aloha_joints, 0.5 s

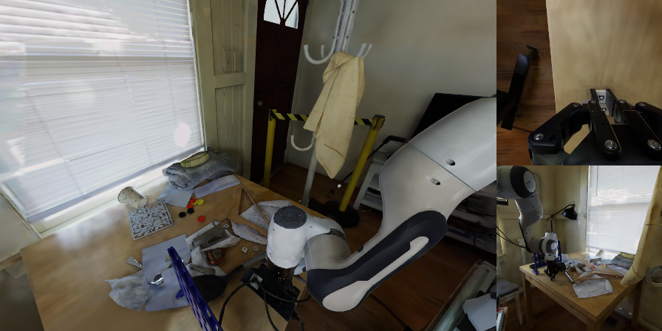R joints 53 36 -1 -114 0 150 121, 369 473 14, -1 -1 -100, 93 38 -1, 17. Camera 171 703 659, 73 -44 -52, -50 -87 3
[0.924, 0.635, -0.021, -1.997, -0.008, 2.619, 2.112, 0.20]

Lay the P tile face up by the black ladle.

[0.923, 0.640, -0.021, -1.986, -0.005, 2.617, 2.108, 0.00]
